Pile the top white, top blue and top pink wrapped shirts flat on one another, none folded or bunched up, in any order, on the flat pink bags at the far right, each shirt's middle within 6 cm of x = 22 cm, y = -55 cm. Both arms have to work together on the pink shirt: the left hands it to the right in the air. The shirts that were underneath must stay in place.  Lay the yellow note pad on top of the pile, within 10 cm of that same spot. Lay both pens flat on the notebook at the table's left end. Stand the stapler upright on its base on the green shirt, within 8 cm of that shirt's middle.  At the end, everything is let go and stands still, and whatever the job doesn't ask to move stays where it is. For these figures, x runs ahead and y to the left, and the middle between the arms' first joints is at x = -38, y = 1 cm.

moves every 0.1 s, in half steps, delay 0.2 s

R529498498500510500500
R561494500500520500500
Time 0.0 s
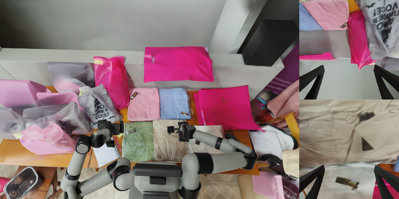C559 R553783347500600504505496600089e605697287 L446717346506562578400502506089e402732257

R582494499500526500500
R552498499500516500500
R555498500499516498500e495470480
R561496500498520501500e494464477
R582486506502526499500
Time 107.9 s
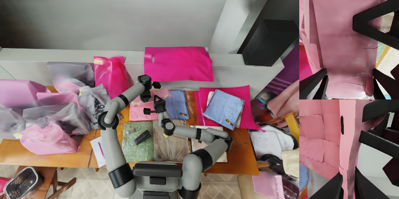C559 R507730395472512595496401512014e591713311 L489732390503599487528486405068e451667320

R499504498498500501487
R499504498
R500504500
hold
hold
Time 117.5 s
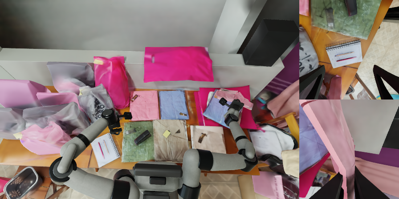C559 R655755398554533577519406527014e608704286 L446741343504599487528487405086e417663271

R483554463493502504490
R481564456493502504490
R482554466492500503490
R483560463491500503490
R478566461489500506490
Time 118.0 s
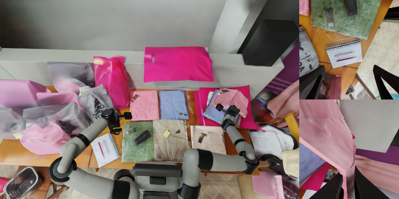C559 R650765391553537576521407530014e609704284 L446741343504599487528487405086e417663271

R483554468491500505490
R481562464489502506490e506520487
R481562464491502505490e506524487
R483566463491500505490
R488562466489500506490
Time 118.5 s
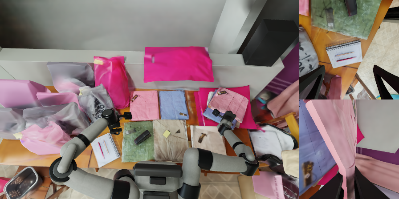C559 R645774385552541575524409533014e610707282 L446741343504599487528487405086e417663271

R489550474491500505490
R489540481493500504490
R490534484493500504490
R490536482493500504490
R490538482493500504490
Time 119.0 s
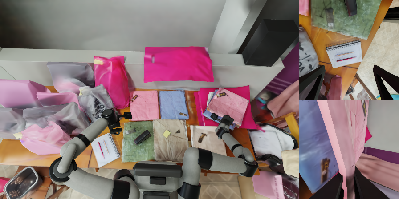C559 R644782381552544573525410537014e610710281 L446741343504599487528487405086e417663271

R490538484493500504490e504520492
R490534484493500504490e503520490
R490534484493500504490
R498530482492500503490
R497524486494500502490
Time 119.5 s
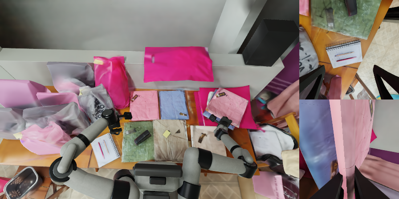C559 R642787380551547572528412538014e610712281 L446741343504599487528487405086e417663271

R496522489
R497520491
R497518491
R496514493
R496514493
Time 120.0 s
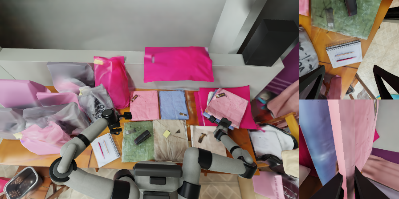C559 R642789378550548572528413539014e610713280 L446741343504599487528487405086e417663271

R497516492
R497514492
R496512495
R496510495
R499508496
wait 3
